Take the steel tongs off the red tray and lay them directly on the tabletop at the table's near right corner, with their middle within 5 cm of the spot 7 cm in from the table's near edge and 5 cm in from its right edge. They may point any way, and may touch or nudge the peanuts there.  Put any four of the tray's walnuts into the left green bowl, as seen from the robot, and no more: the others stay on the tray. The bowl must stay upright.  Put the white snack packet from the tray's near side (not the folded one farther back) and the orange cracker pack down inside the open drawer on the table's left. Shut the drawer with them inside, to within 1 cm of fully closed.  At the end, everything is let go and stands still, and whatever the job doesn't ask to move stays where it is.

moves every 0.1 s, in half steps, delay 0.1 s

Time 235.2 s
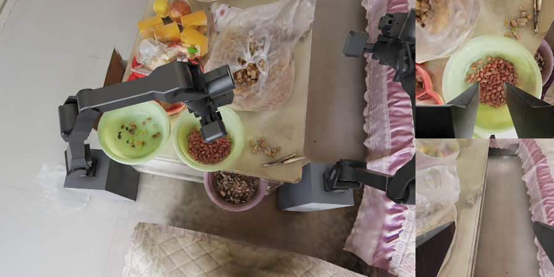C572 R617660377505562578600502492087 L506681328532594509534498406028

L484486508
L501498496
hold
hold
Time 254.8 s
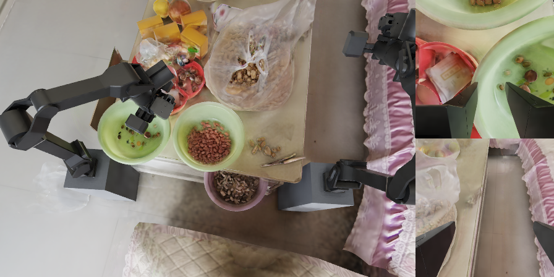C572 R617660377505562578600502492087 L464707342514599509450515415031

L568430572513530496500
L568430572515530495500
L541460541510518497500
L513486513502506499500
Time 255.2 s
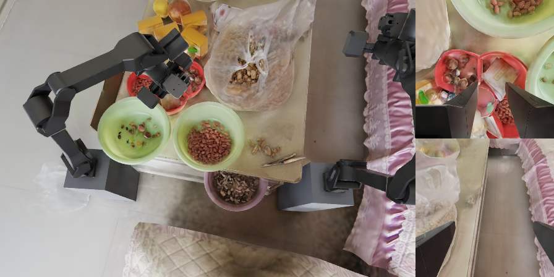C572 R617660377505562578600502492087 L477694355520597514435524428031

L498502501
hold
hold
hold
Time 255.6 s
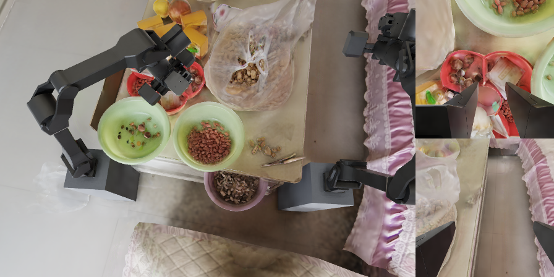C572 R617660377505562578600502492087 L478693356520597514434524429031

hold
L501502502500502500500
L504508505500508500500
L509516508500516500500
L514522510499524498500
L518528515499530496500
L519534519499536496500
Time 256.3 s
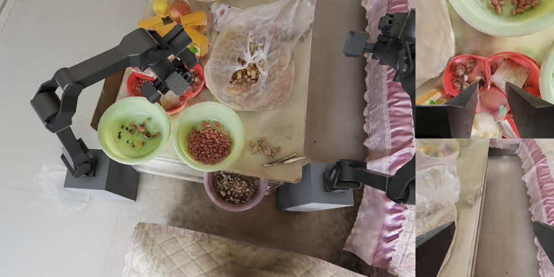C572 R617660377505562578600502492087 L480696358522597511426524438031

L520538523501540496500
L523540524502544493500
L523542524501546491500
L519546525503548491500
